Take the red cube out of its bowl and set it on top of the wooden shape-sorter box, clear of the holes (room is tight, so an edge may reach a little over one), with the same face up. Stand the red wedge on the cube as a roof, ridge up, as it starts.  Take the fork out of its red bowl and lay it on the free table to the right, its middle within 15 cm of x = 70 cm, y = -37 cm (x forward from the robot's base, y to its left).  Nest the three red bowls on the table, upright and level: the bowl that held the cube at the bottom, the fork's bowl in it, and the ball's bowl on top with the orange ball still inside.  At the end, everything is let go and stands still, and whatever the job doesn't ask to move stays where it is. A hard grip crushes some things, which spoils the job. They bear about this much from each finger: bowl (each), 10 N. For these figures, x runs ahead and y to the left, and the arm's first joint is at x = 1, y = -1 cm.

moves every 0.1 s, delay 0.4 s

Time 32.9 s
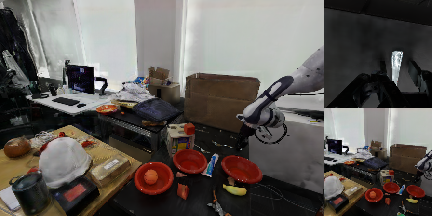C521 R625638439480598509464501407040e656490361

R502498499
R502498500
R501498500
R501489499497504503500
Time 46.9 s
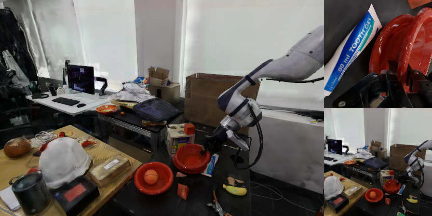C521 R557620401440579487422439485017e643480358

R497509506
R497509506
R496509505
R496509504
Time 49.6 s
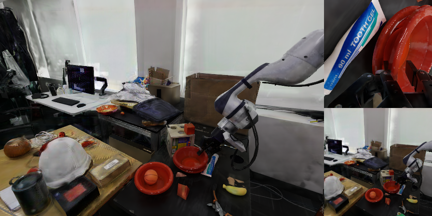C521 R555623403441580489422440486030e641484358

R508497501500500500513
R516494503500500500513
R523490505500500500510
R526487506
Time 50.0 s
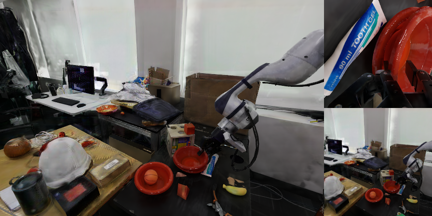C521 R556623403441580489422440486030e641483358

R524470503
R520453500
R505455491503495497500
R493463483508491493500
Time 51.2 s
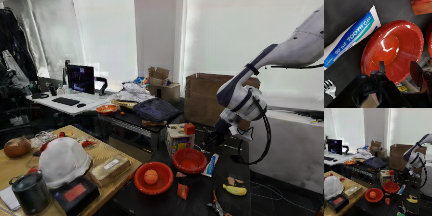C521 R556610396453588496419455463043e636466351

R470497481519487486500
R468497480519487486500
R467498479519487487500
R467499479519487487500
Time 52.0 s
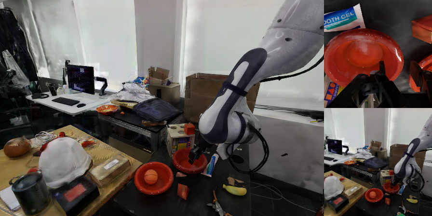C521 R539611380478595520429498430043e598463324

R460512483519486486500
R457513485520485487500
R455513485521485487500
R455514485521484487500
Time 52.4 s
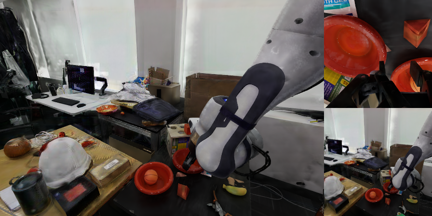C521 R531610372487593534441521422043e583467299

R454514485521484487500
R453514484521484487500
R453514483521484487500
R454514482521484487500
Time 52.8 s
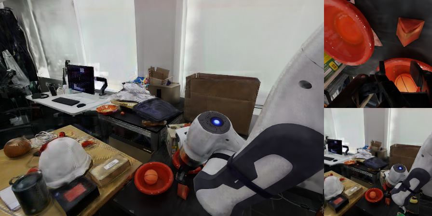C521 R523612365493587549457541420043e576479274

R463512487516487490500
R466512488515488491500
R469511489514490492500
R469510489513491492500
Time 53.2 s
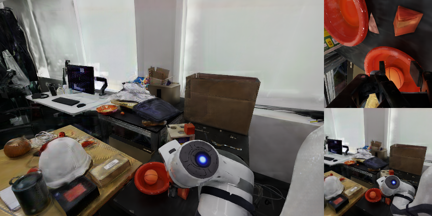C521 R514614359496578563475560424043e577495255

R471509488511492494500e506528496
R474509487509492495500e504522499
R477508488507494495500
R479506489507495496500
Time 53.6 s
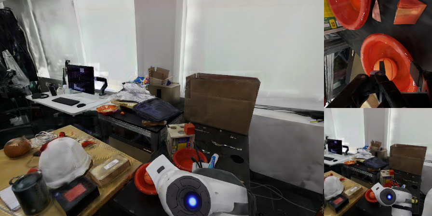C521 R508616356496569572489572431043e580507247

R479506488507495496500
R479507487507495496500e502515501
R480508486507495496500e502513502
R483507489505496497500
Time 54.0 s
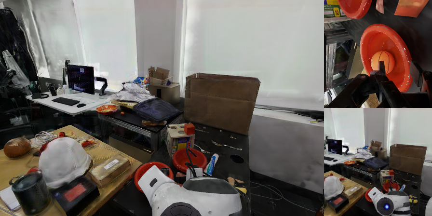C521 R504617354495564577497577436043e582512246

R485506491503497498500
R487505493502498499500
R487505493
R487505493
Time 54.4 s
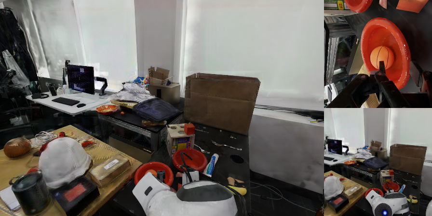C521 R502618352494560580503580440043e582513245

R488505493
R488505494
R491504496
R494503498
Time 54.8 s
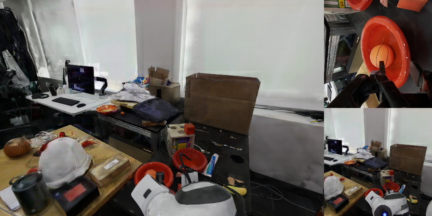C521 R501618352494559580504581441043e582514245

R497501499
hold
hold
hold
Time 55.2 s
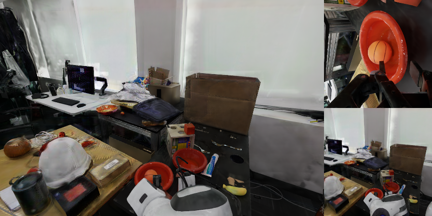C521 R499619350493558581505581442043e582515246

hold
R500513505
R499523509
R498529511
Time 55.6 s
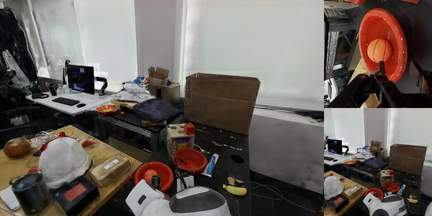C521 R498619350493558581505582442043e582516247

R498529514500500500485
R498526515500500500485e492510527
R497521514500500500488e491504527
R496517511
R496513508
R497511505
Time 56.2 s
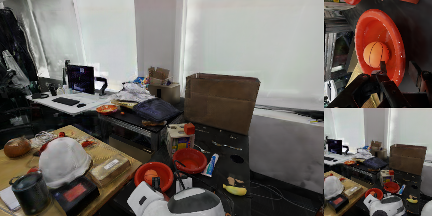C521 R498625354493557582505582443035e581520251

R498512502e495497515
R500513502e495496515
R500513502
R500510501497501500500
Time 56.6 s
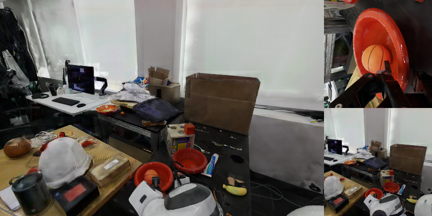C521 R498629359493556582505583444028e580522257

R500506498497501500500
R500505496497501500500
R501505494
R502505494
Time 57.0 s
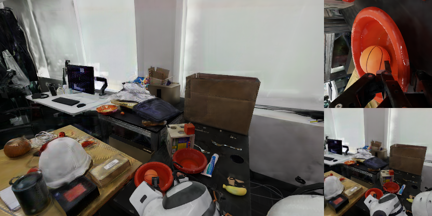C521 R497631361493555583505583445028e579523261

R502505494
R502504495
R501501497
hold
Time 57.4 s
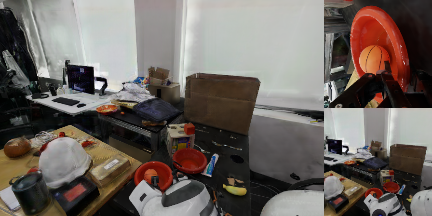C521 R497632362492556583505583444028e578523262

hold
hold
hold
R502500500
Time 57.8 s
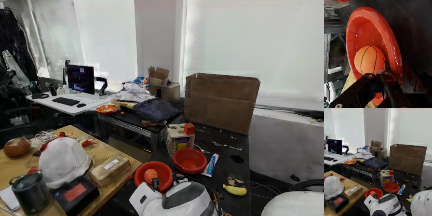C521 R497633361493557582504582443028e578523262

R502501500
R502501500
hold
hold
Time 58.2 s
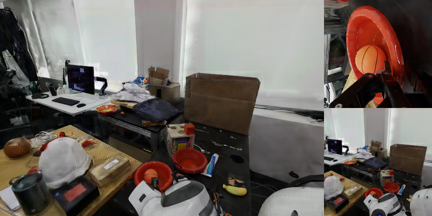C521 R497633361493558581504582442028e578522263

hold
R501500503
R501501505
R501502506
R500502506
R499502505500499500488e497497509
R498502503500499500488e497497508
R497502501500499502491
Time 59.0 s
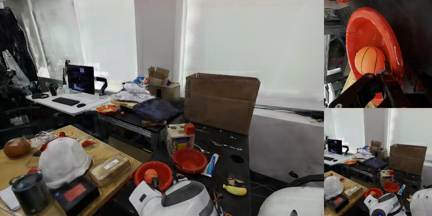C521 R497633361494558581504582442028e578522263

R495501499
R495501498499500503500
R495501497
R495501498
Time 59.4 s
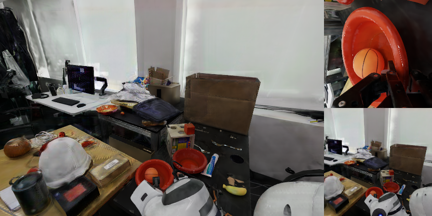C521 R499633363494557582507582443016e578521264

R496501499
R497501500
R499501501
R499492504
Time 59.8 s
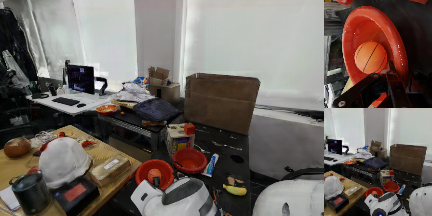C521 R498633363494557582505582443016e577521264

R499482507
R500462507498501499500
R503445505497501499500e491444495
R519437508496502498500e493431491
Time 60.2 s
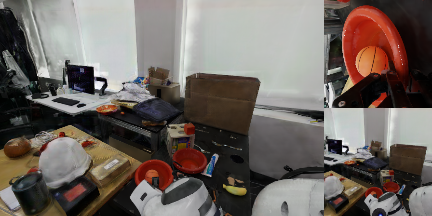C521 R497633363493558581504582442016e577520265

R536437510494503497500
R552458511493504497500
R561478510493503497500
R564493509494502496500
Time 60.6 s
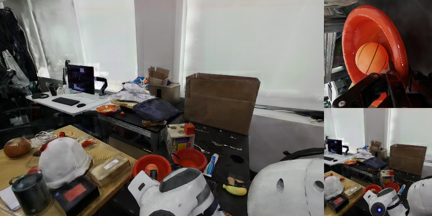C521 R495624365492558581503581442016e576514265

R550498504496501496500
R547497505497501497500
R545494507497501498500
R549492511497501498500
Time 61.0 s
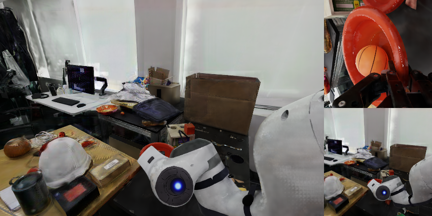C521 R504612371494562578501578438016e574499265

R539490510
R540488513499501498500
R540488515499501498500
R541488517
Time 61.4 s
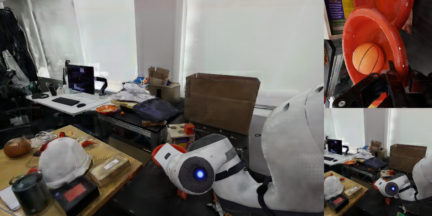C521 R517614373495566575501575434016e574496265

R537488516499501498500
R532487515
R526487513
R522486512500500499500
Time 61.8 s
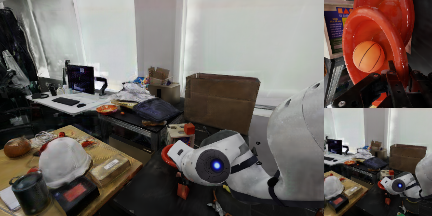C521 R528614376497568573501573432016e574494266

R519486511
R517486510
R515486510
R514486510
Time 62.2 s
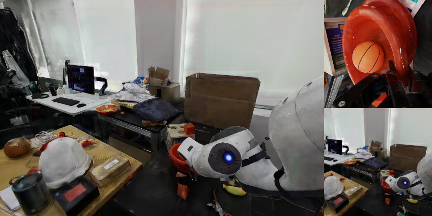C521 R536615380498570572500572430016e574494267

R514486510501500498500
R513486510
R511486510
R508486508
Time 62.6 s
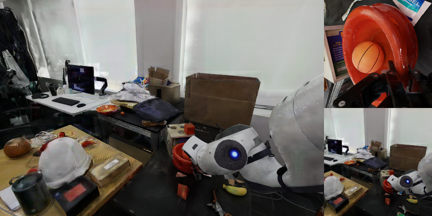C521 R540615381498570571500571430016e574493268

R506486507
R505486507
R504486507
R504486507
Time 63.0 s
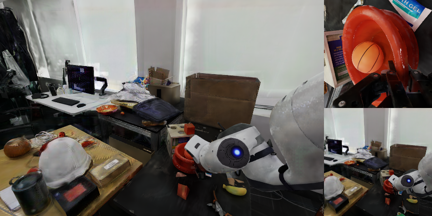C521 R542615382499571571500571429016e574493269

R504488505
R503491503
R502495500
R500498499
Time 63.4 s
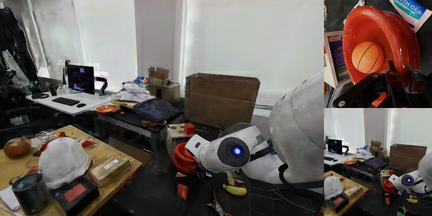C521 R543614382499571571500571429016e574493269

hold
hold
hold
hold
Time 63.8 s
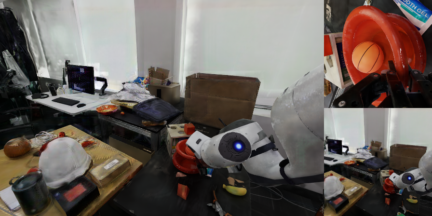C521 R544611384499570571501571430016e574491269

R500501502
R500501502
hold
hold
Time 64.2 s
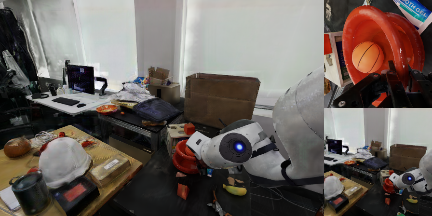C521 R544611383499570571502571430016e574491268

hold
R497509504498500500500
R494516507495500500500
R493519508494500500500
R492521509493500500500
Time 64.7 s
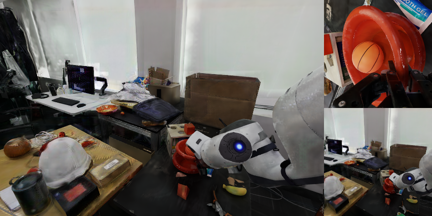C521 R543611383499570571501571430016e574491269

R491519509493499500500
R491516506494499500500
R490514504494499500500
R490512502494499500500
R491512502494499500500
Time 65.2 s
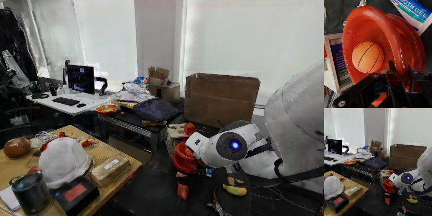C521 R544615385499572569500569428016e574492274

R492511502494499500500
R493508502495499500500
R493505500496499499500
R493502499497499499500
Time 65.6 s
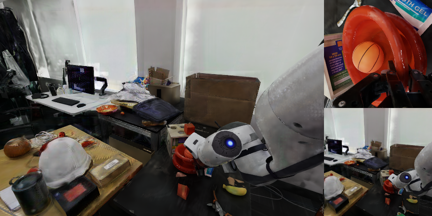C521 R543619387499575566500566425016e573492280

R493501497497499499500
R494501497497499499500
R496501497
R497500499
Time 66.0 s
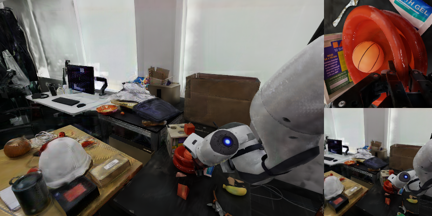C521 R543621389499576564500564424016e574492283

hold
hold
hold
R501502498
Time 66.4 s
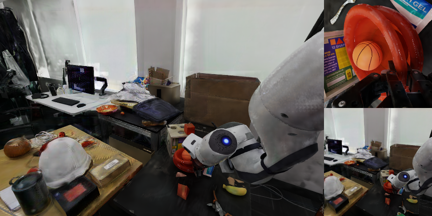C521 R542621388499577563501563423016e574491285

R501502498
R501502499
hold
R501500501501500500514
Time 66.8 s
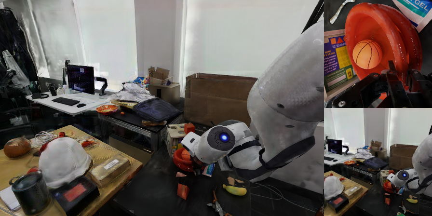C521 R541621388499578562501562422016e574490287

R501500501501500500514
R501500501501500500511
hold
hold
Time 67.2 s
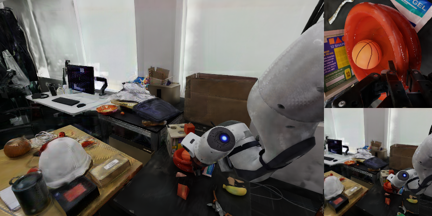C521 R541621388499579562501562421018e574490287

hold
hold
hold
hold
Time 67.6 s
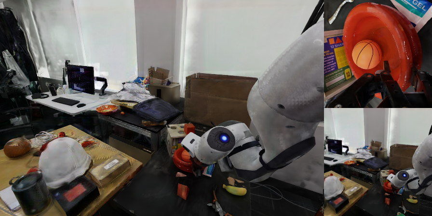C521 R541621388499579562501562422030e574490287

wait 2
R500498492500501501513
R500496484500501501513
R500492477500501501510
R501489472
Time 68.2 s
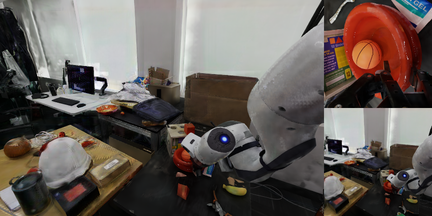C521 R541621388499578563502563422030e574490286

R500472471
R500457470
R498459475494496498500
R498467479489491495500
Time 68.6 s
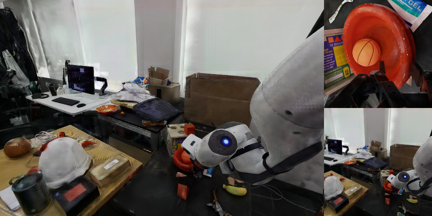C521 R541621385499577563502563423043e574489283

R497479483485485492500
R494486486482482491500
R490489487481481491500
R484487488481480492500
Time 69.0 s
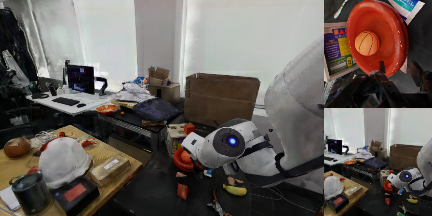C521 R539613378498577564504564423043e575483277

R478485490482479493500
R476483492484478494500
R476484494485477494500
R478485495485477493500
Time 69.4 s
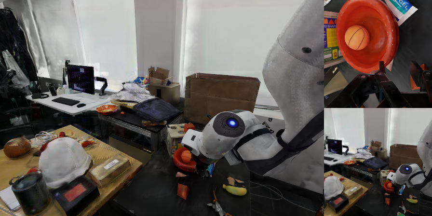C521 R540613374497586551523551417043e579471290

R479488495486477493523
R479489497486477493523
R480491498486478494520
R480493497485478494511
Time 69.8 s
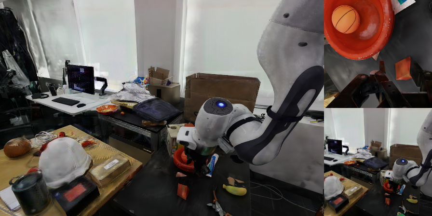C521 R536612371496594535543533416043e590462311

R480497498485479494500
R480501499485479494500
R481502502489485497500
R481503503490486498500
